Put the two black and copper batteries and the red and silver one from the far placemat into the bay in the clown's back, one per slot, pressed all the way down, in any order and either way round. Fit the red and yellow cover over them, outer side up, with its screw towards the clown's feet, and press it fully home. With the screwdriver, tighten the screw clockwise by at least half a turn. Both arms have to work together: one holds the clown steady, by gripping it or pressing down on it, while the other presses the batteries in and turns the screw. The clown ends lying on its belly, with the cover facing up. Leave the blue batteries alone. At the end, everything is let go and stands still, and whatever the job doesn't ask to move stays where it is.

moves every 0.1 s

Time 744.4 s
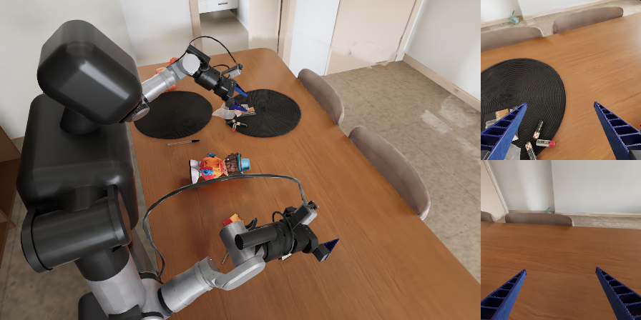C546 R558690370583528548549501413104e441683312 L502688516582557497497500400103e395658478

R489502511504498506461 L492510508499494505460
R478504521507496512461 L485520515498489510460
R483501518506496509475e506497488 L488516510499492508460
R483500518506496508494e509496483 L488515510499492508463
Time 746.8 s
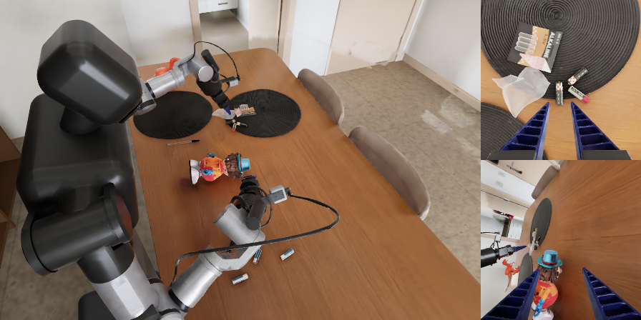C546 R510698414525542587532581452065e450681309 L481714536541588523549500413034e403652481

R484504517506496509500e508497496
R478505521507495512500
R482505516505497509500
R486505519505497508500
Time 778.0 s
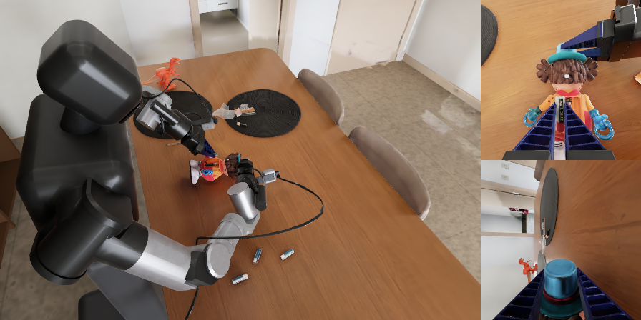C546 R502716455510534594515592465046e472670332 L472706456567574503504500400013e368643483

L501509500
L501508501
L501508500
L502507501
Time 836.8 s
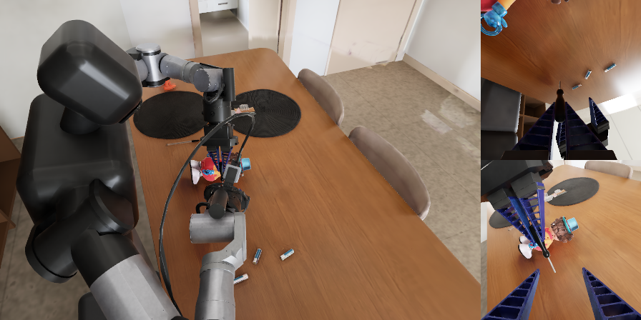C546 R487687404503547588596524484065e478641278 L479684417508588453598484485015e419626485

R515510512503508515500 L483497518505484504490
R514512514503508515500 L484498518505484504490
R514512515503508515500 L485498518506484504490
R512513515503508516500 L485498518506484504490
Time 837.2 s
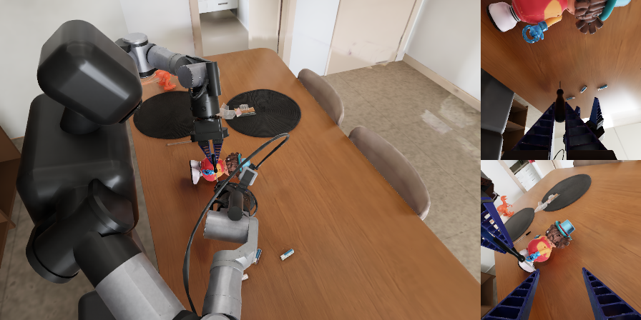C546 R492691409503544590586545475065e480646283 L473684425512592463599491509015e409620489

R512512515503508515500 L485497517505485503490
R510513516503508515500 L485498517505484503490
R509513517503508515500 L486498517505484504490
R507514518503508515500 L487498517505484504490
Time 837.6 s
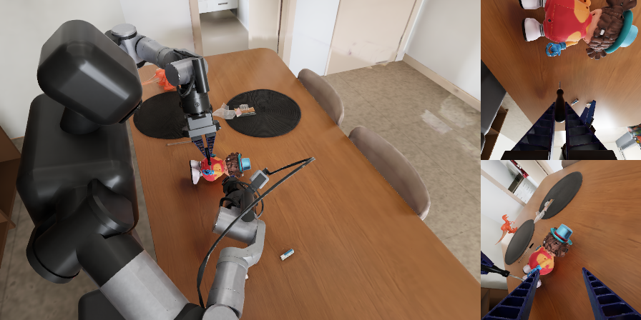C546 R496696416505541591570564468065e480653289 L467683433515595473594495533015e402613491

R506514518503508515500 L487498518506484504490
R504514518504507516500 L487498517506484504490
R503514518503508516500 L488498517506484504490
R504515518503508515500 L488500517506484504490
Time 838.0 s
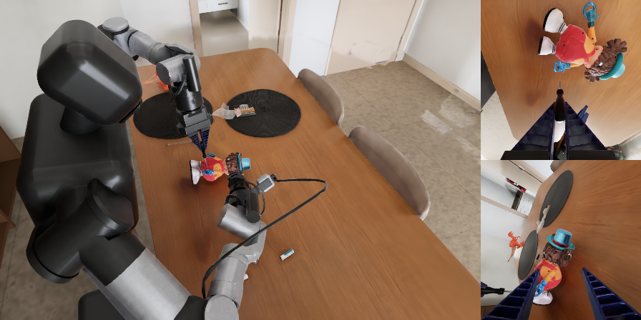C546 R498701424506537593550579465065e478659296 L462682440514598484583497555015e398609491

R503514519503507514500 L489501517506484504490
R503515516502507514500e490518518 L490502516505486504490
R501511514502506512500e490516516 L492503514504488503490
R502509511502505510500 L493503511503490502490
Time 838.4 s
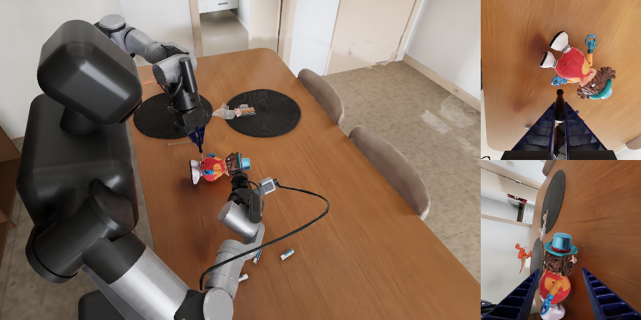C546 R498705431508535593531588464065e475665303 L459683447512599493570497571015e396607491

R502506506501503505500 L495502505502495501490
R502505505501503504500 L496502505502496502490e500504501
R501505506501503505500 L496503506502495502490
R501505507501503506500 L497502505502495501490
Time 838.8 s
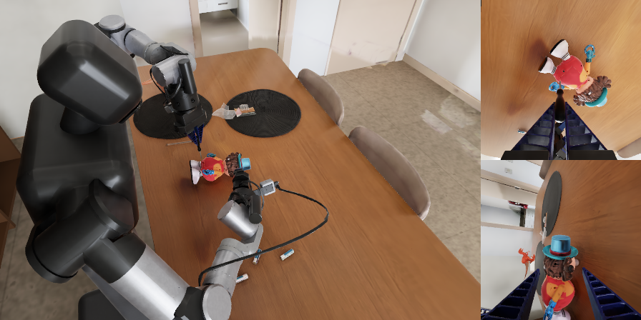C546 R499707433509535593523590464065e474667306 L457684449510599497565496576015e396607491

R502504506501502505500 L496502505502495501490
R502504506501502505500 L496502505502495502490
R502504506501503505500 L496503506502494502490
R501502505501502503500 L499501503501497501490
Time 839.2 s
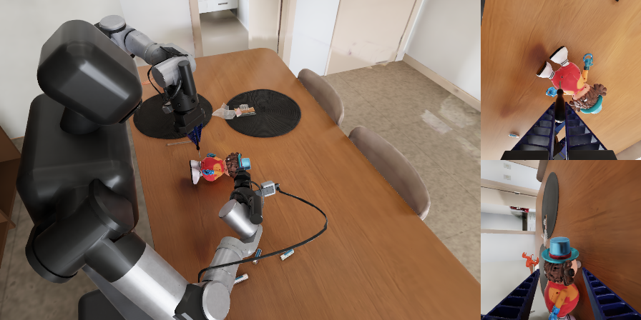C546 R499709435510534594516592465065e473669308 L456685452508600500559495580015e396608491

R500501502
hold
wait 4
R503502508500499500500 L500502500499491500490
R505504516500498500500 L500503499498483500490
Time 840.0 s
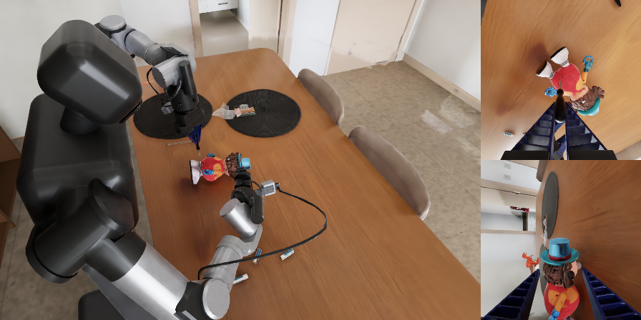C546 R499710438509534594516592465065e473669311 L456685452508600500552496586015e396608492

R506504521 L500504499498481500490
R505506520 L499505499499482500490
R504506520 L499505499499482500490
R504507520 L499504498498481500490
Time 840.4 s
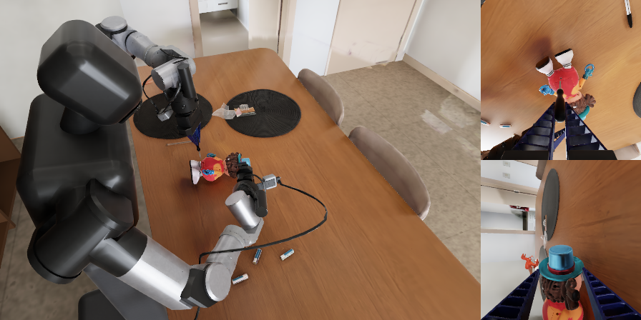C546 R501712446508534594516592465065e473670320 L456687452508600500525498597015e396608492

R502504512 L499503499499489500490
R502504510 L499503499499492500490
R503504512 L499503499499489500490
R501503513 L500503499499488500490
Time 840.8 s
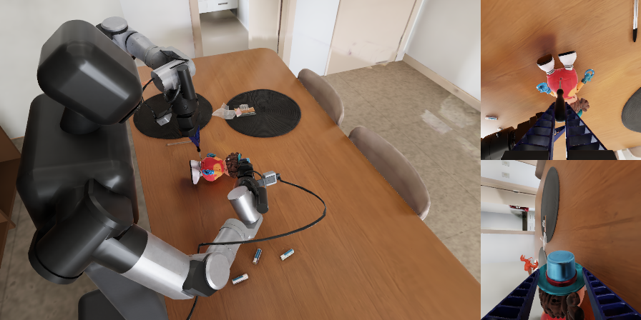C546 R501714451508534594516592465065e472670327 L456688451508600500509499600015e397609492

R502502507 L499502499500494500490
R501502505 L499502499500495500490
R502501506 L499502499499494500490
R501501508 L499502500499494501490
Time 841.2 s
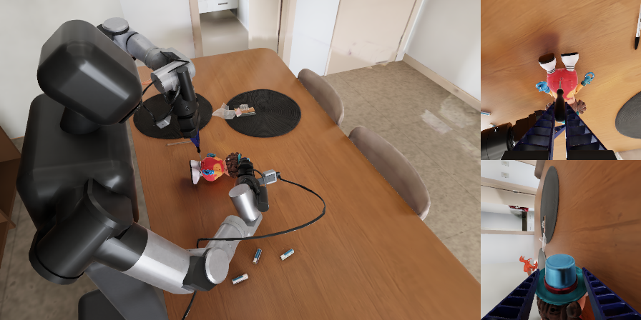C546 R501715454508534594516592465065e471670330 L456688451508600500500500600015e397609492

R501501508 L499502500499493501490
R501502507 L500502500500493500490
R501502506e505495507 L500501500500494500490
R501500503e505495504
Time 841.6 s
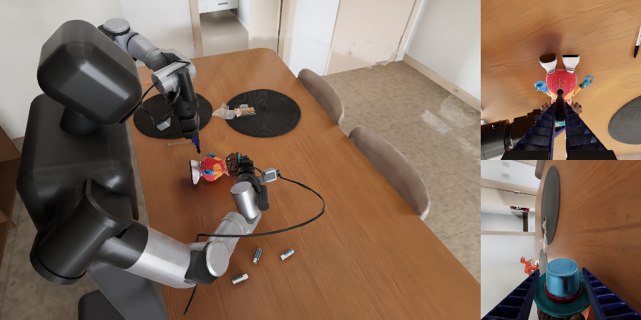C546 R502715456508533594515593466065e472670333 L456689451508600500492500600015e398610492

hold
hold
hold
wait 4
R500500501500499500492
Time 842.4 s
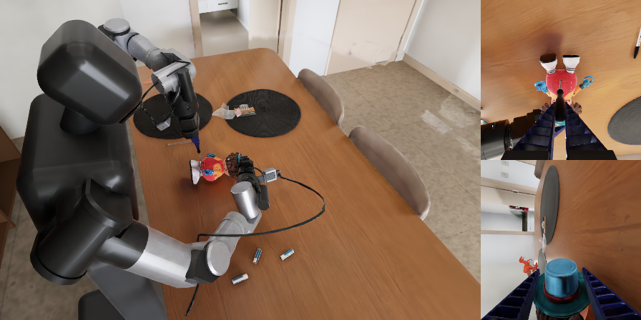C546 R502716456508534594516592465063e472669333 L456689451508600500491500600015e398610492

R500500501500499500492
R501500501500500500484
R500500500500500500484
R500500500500500500484
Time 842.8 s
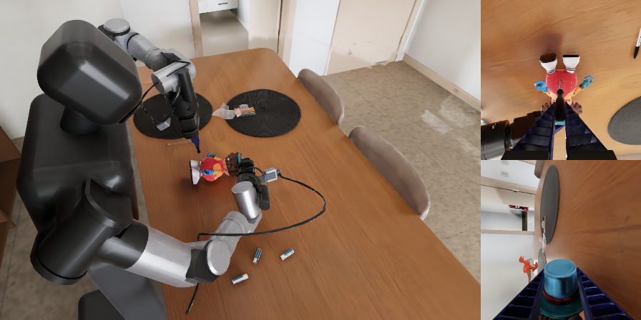C546 R502716456508534594516592465046e472669334 L456689451508600500491500600015e398610492

R499500500500500500484
R499500500500500500492
R500500500500500500492
R500500500500500500492
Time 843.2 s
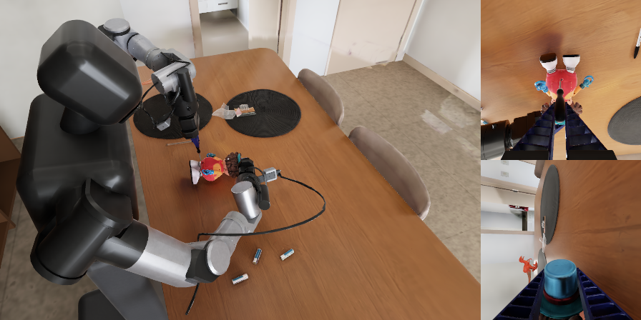C546 R502716456508534594516592465046e472669334 L456689451508600500491500600015e398610492

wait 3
L502503501
L503505502
L504507503
L503507502
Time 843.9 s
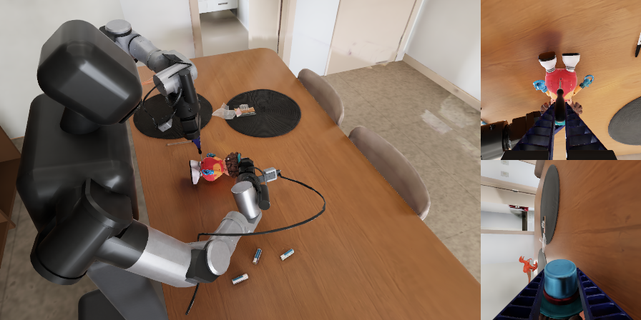C546 R502716456508534594516592465046e472669334 L457690452508600500491500600015e398611492

L501506501
L501506501
L500504501
L500502501
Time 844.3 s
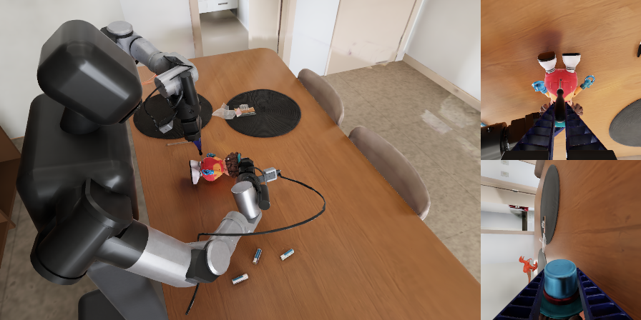C546 R502716456508534594516592465046e472669334 L457692452508600500491500600015e399612492

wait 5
L499500501
L498500502
L499501501
L499503500
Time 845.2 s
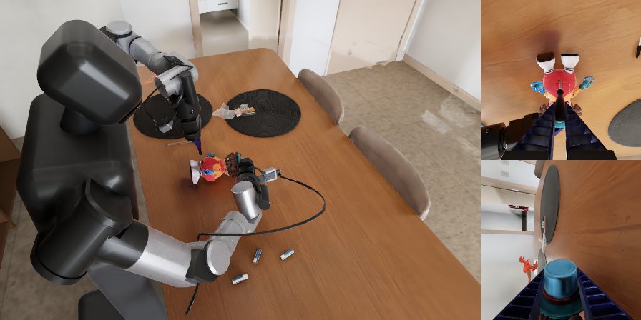C546 R502716456508534594516592465046e472669334 L457692452508600500491500600015e398612492

L500503499
L499502499
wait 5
L499498499
L499496499
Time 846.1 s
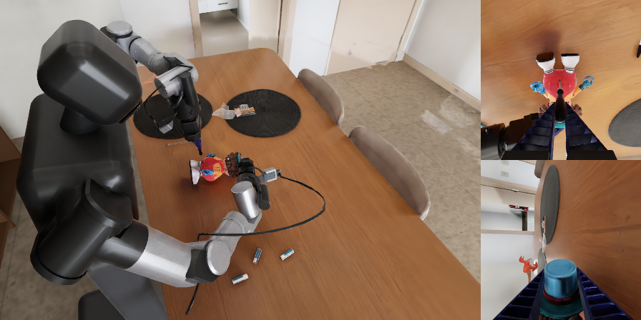C546 R502716456508534594516592465046e472669334 L457692452508600500491500600015e398612492

L499496499
L499497499
L500499499
L501500500
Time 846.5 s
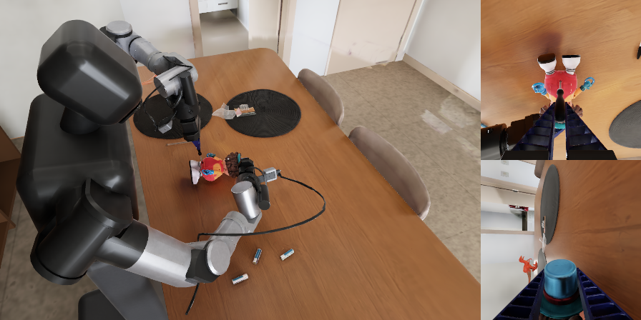C546 R502716456508534594516592465046e472669334 L457692452507600500491501600015e398612492

L501501500
L501502500
L501502500
hold
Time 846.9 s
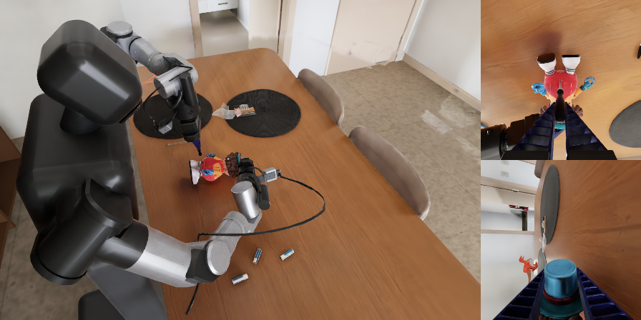C546 R502716456508534594516592465046e472669334 L457693452508600500492500600015e398612492

hold
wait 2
L501499501500507500490
L502499501501514500490
L502499501503532499490
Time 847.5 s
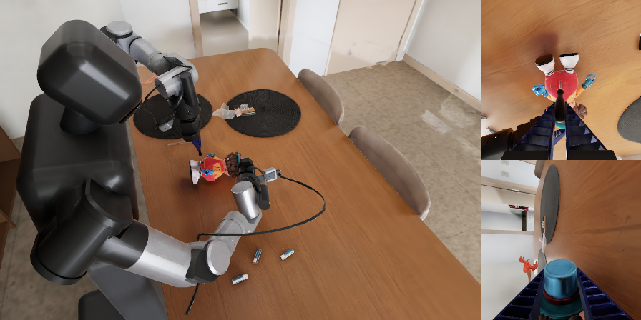C546 R502716456508534594516592465046e472669334 L457693452508600500510499599015e398612492

L501499500504549499490
L501499500504553500490
L501499501504553500490
L501499501504553500490
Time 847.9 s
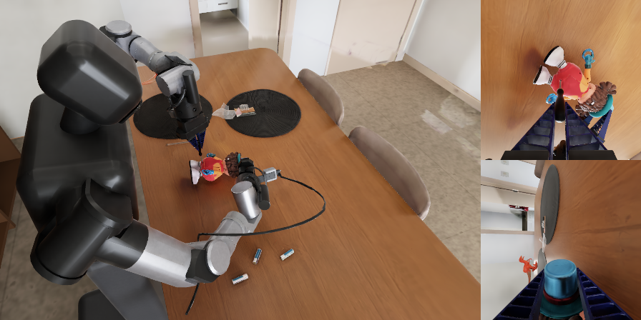C546 R502716456508534594516592465046e472669334 L457693452508600500579494561015e398612492

L500499500504553500490e503507500
L501499500505553500490e505509500
L501499500504553500490
L501499500504553500490
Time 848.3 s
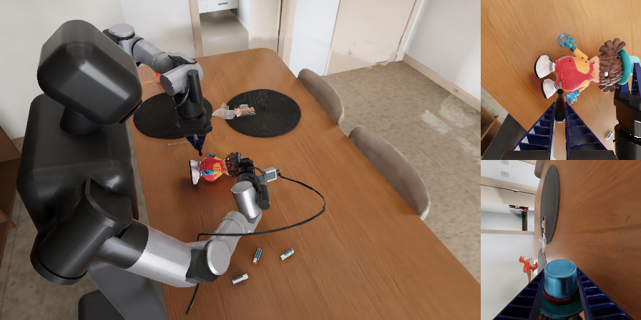C546 R502716456508534594516592465046e472669334 L457693451508600500598493484015e400614492

L500499500504552500490
L500499500504553500490
L501499500504553500490
L501499500504553499490
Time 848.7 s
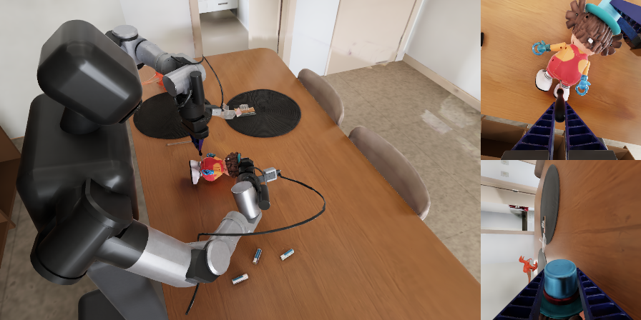C546 R502716456508534594516592465046e472669334 L457693451507600500557496418015e403615491

L500499500504554499490e505508499
L500499500505554500490e505509499
L500499499504553500490
L500499499504554500490
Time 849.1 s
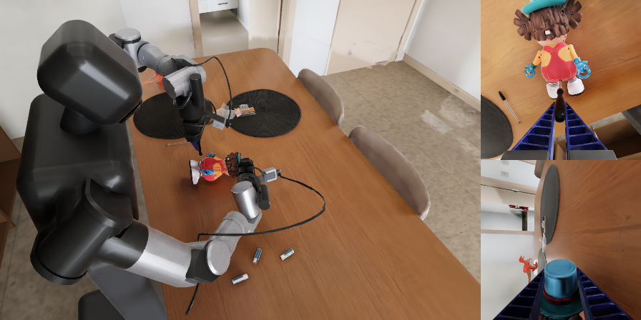C546 R502716456508534594516592465046e472669334 L457693451507600500479502402015e404617491

L500499499504554499490
L500499499504554500490
L500499499504554500490
L500499499504554500490
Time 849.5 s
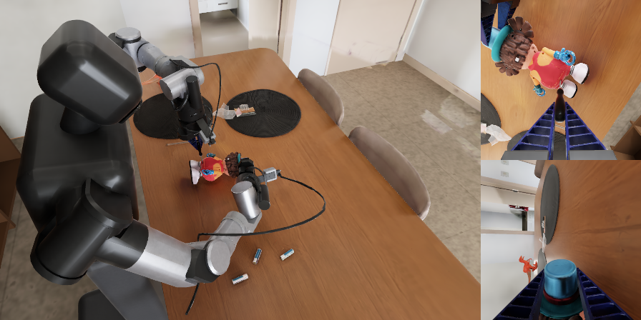C546 R502716456508534594516592465046e472669334 L457693452508600500414507449015e404617491

L500499500504554500490
L500499500504554500490
L499499500504553500490e493501502
L499499500502531500490e495502501
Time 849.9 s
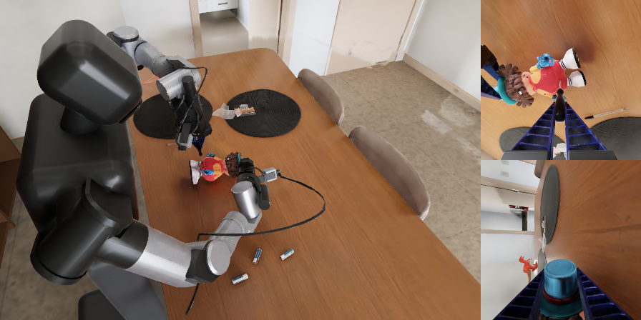C546 R502716456508534594516592465046e472669334 L457693452508600500403507522015e402616491

L499500500500509500490
hold
hold
hold
hold
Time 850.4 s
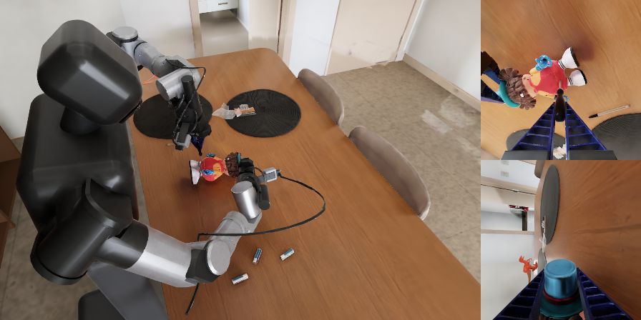C546 R502716456508534594516592465046e472669334 L457693452508600500404508526015e402616491

R500500500500500500514
R500500500500500500511
R500500500500500500507
hold
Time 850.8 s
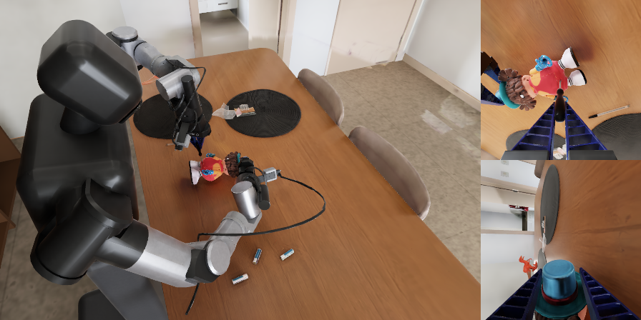C546 R502716456508534594516592465057e473669332 L457693452508600500404507526015e402616491

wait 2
R499494486
R497487473
R496490477
R491484491495495501500
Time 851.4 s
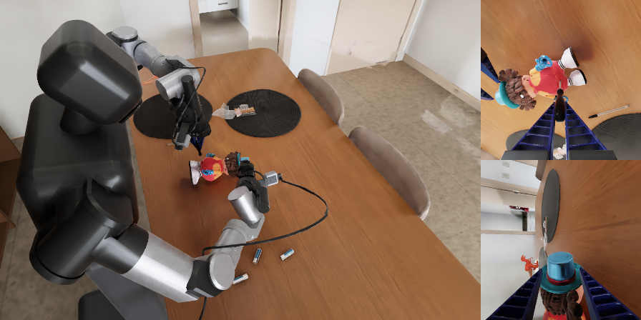C546 R501712448507536593514592464057e477666324 L457693452508600500404507526015e402616491

R493478496490491503500
R496469500488488501500
R494470502487488502500
R492471503487489502500
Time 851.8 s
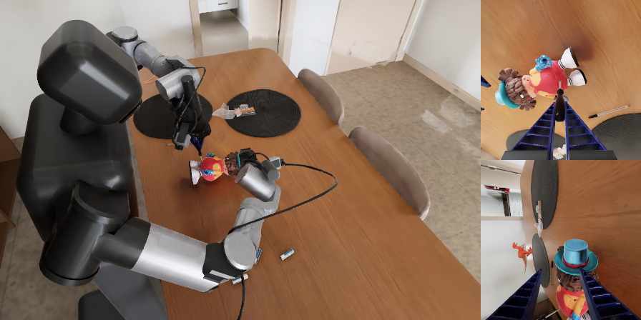C546 R498701448491552585517585450057e488653326 L457693452508600500404507526015e402616491

R491474504488491502500
R481486506493495501500
R470496509
R463502507
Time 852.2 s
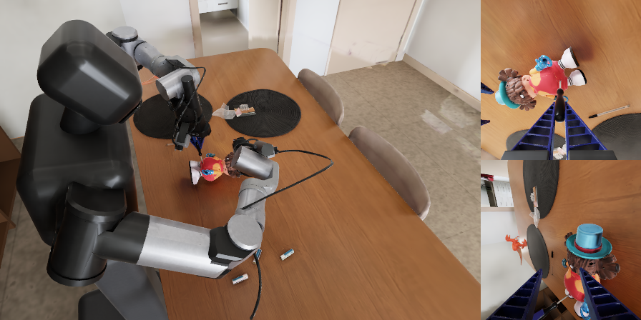C546 R490696450486558580518581444057e492646330 L457693452508600500404507526015e402616491

R464500508e496507502 Le501494500
R463501508e495509504 Le501493500
R461501509
R464505511
